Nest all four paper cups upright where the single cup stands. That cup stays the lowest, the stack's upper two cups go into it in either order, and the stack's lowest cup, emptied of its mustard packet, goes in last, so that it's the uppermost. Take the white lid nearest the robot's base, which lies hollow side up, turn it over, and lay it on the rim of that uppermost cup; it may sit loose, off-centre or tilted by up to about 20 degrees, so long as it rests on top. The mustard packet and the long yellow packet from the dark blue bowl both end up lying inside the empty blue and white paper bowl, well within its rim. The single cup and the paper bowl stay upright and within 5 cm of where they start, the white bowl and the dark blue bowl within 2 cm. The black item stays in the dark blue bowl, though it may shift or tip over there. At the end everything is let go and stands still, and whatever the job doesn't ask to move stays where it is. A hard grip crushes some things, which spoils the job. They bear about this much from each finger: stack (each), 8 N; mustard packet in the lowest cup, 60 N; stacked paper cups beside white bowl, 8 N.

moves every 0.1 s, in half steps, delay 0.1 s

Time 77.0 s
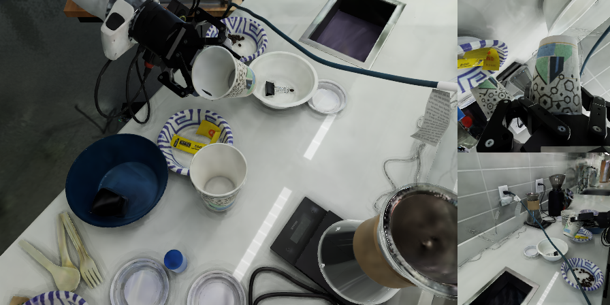C563 R503602337582529451556440557079e437498450

R483500538476490530500
R481500543470488532500
R478500551465486536500
R475506558461484541500
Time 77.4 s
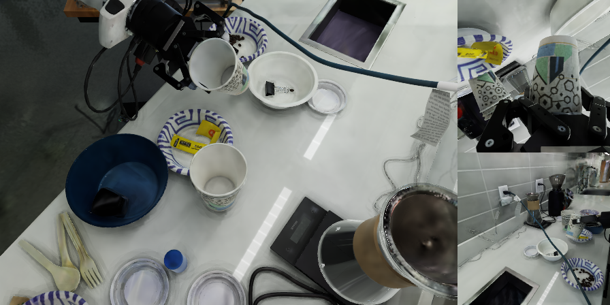C563 R501602342581533452558457569079e438496454

R473512564458482544500
R473518559463484540500
R474522552467486534500
R478524546471488530500
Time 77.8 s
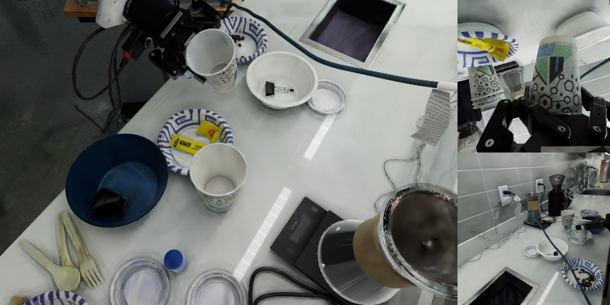C563 R498604348580537453558476578079e439494458

R479528542473490529500
R479540537474492526500
R481546532476492525500
R483548527479494522500
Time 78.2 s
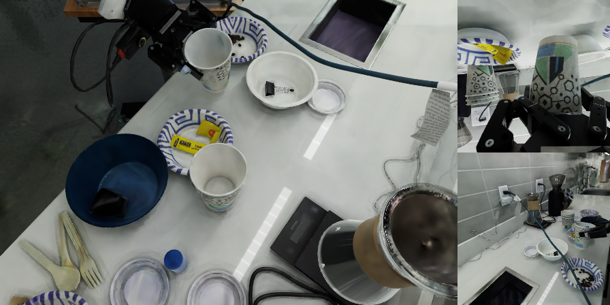C563 R496609353579540454554490584079e439494459

R487538516485498515500
R491536508489500511500
R494536502491502508500
R496534500492502508500
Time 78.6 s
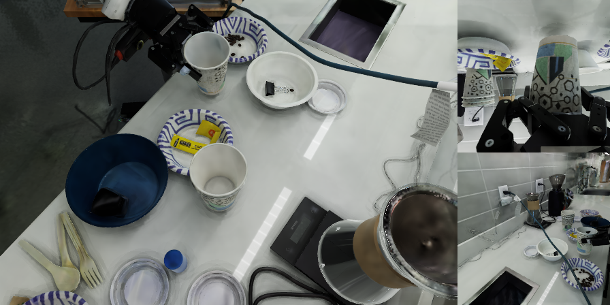C563 R495614355578542454553496585079e438494458

R497534497494504507500
R497524497494504507500
R496516495493504505500
R495510493493502505508
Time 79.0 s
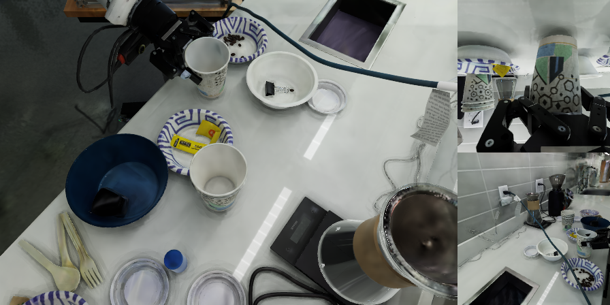C563 R495617356578542453553496585079e438495456

R497508493493502505508
R497506493493502505507
R498506494493502505500
R498506494495502504500
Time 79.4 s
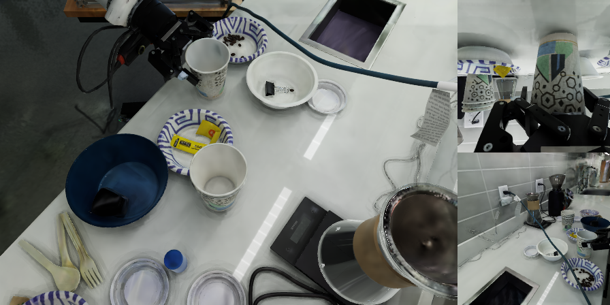C563 R495617355577542452553498585087e438495455

R498506496
R499506498
R499504498
hold
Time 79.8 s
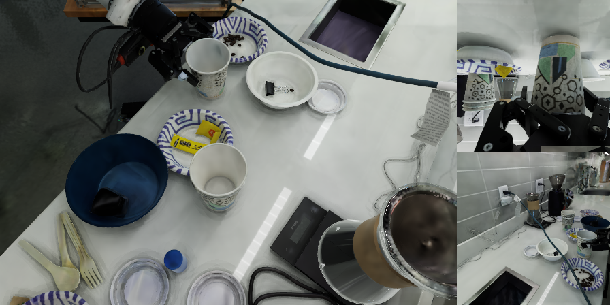C563 R495618355577542452554500584087e438495455

hold
R494500502501500502500
R492500508502500504500
R488502512
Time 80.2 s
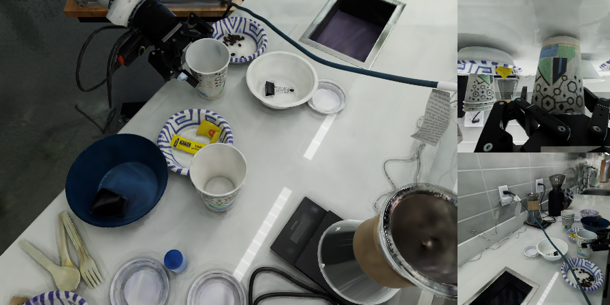C563 R494618355576543451554500584087e438495455

R489500515502500504500
R491498515
R494496516
R495494515
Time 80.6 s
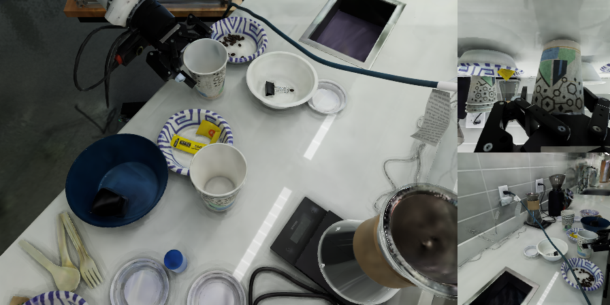C563 R493619355575544451554500584087e438495455

R498494516
R498494516
R498494516
R497494514
R498492512
R499494509
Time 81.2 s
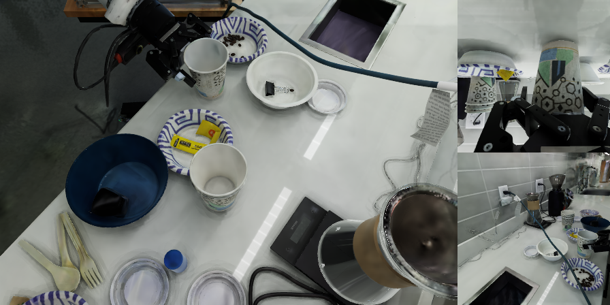C563 R493619357575544451554500584087e439495456

R501496506
hold
hold
hold
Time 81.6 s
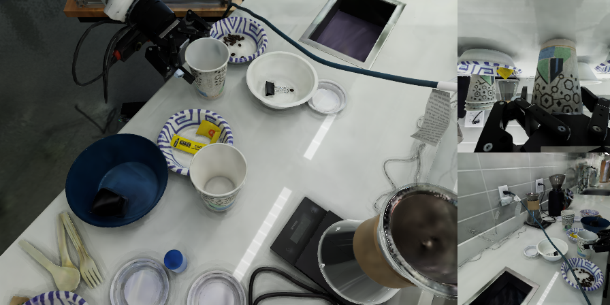C563 R493618357575545451554501584087e439494457

hold
hold
R497502503504500500500
R494502507
R489502509503500503500
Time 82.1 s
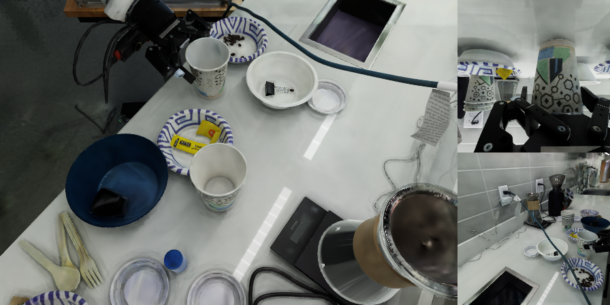C563 R493618358575545452553500585087e439494457

R487502510
R486500508
R486500504
R487498501
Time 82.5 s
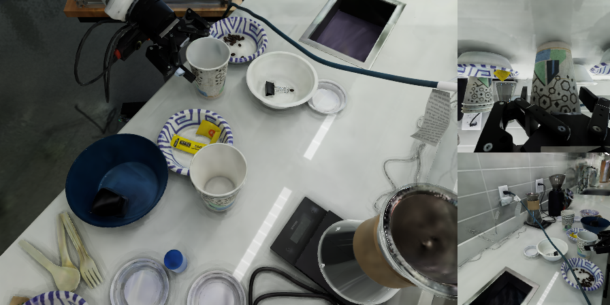C563 R492619359575546453553500585087e439494458

R489498500
R489498500
R491498499
R490498498
R493500499
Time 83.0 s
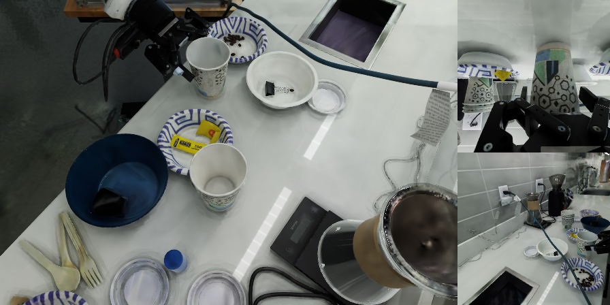C563 R492619359575546453553500585087e439494458

R496500500
hold
hold
hold
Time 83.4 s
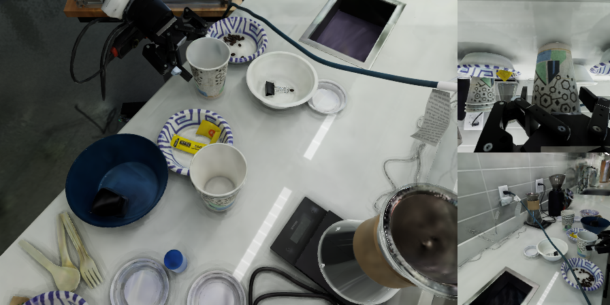C563 R491619359575547452554500584087e439494459

hold
R505500502
R508500503
R508500503501500502492
R508500503501500502492
R508500503500500500493
R508498503
R510500502
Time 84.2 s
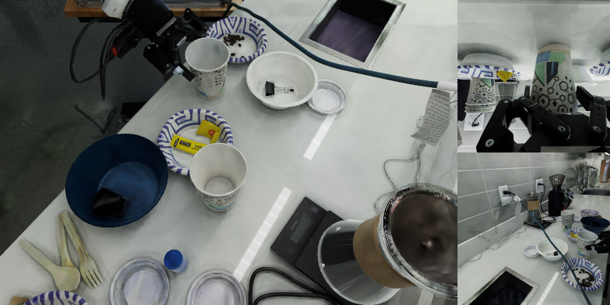C563 R491619360574547453554500584079e439494459

R507498501
R507498501
hold
hold
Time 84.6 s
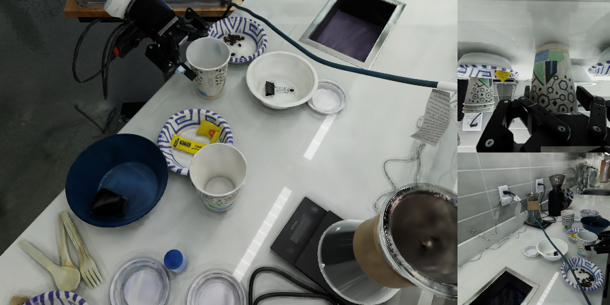C563 R492619360575547453553500585079e439494459

hold
R499484498
R499468498
R500426500
R501388502
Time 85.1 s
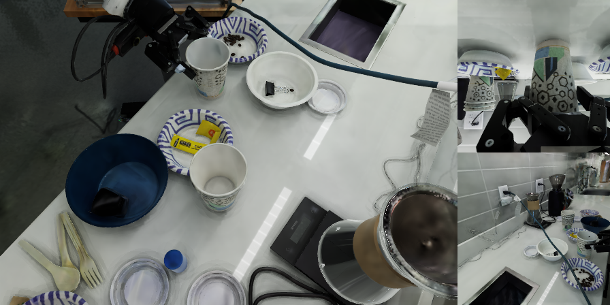C563 R492615359575546452554500584079e440492463

R501360506
R500344511
R499346509
R499354507
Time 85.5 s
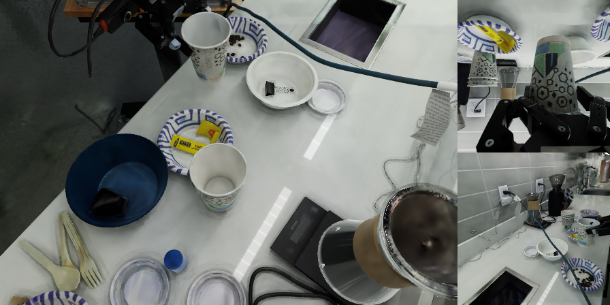C563 R492590357575545452554500584079e443489479

R499386483
R503414455
R505454426
R508486401
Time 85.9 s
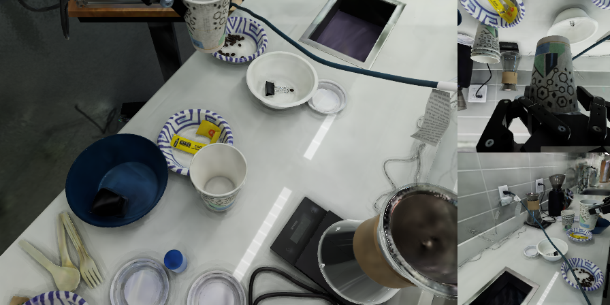C563 R493574353574546451555501584079e445488486

R511508387
R508522407505496502500
R510526400505496502500
R509524394
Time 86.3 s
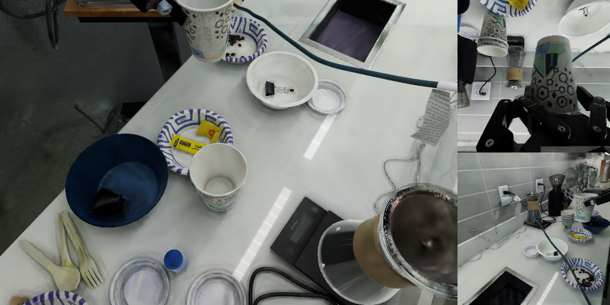C563 R494574344574546451555501584079e443489479

R511518382
R509516403
R509518398
R507520395
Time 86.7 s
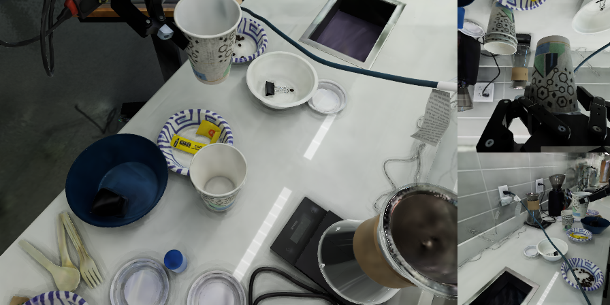C563 R496574331574547452554500584079e441491466

R509520383
R507520404
R507524399
R507526393
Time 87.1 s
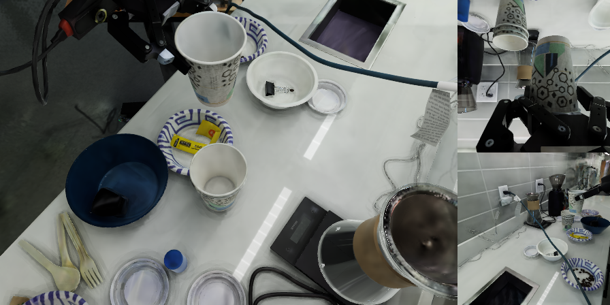C563 R497574320574547452554500584079e440495456

R506526387
R505526400
R502530408
R500530418
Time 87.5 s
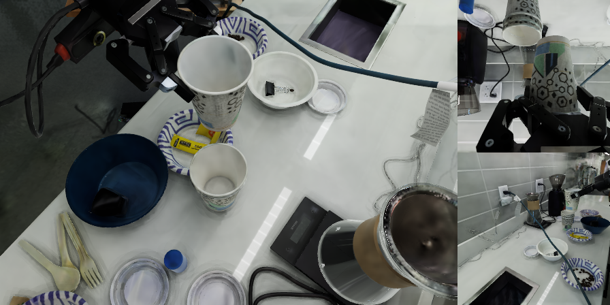C563 R499573310575546452554500584079e439499449

R498530423
R496528430
R493530438
R492530445
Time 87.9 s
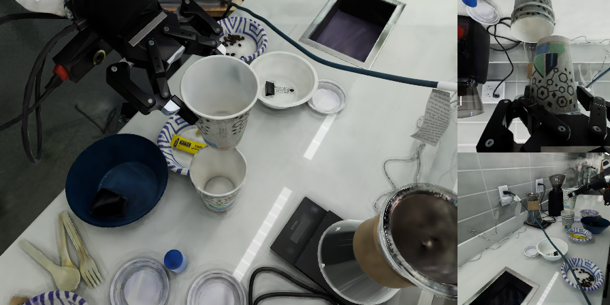C563 R500574302575546452554499584079e439503442

R490530450
R491530454
R490532456
R490532456
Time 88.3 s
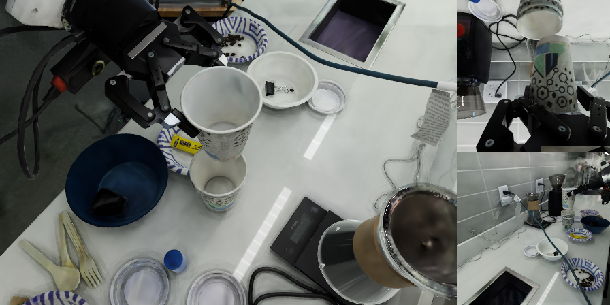C563 R501573299575546452554499584079e439505440

R488532462
R489532468
R486532473
R486532478
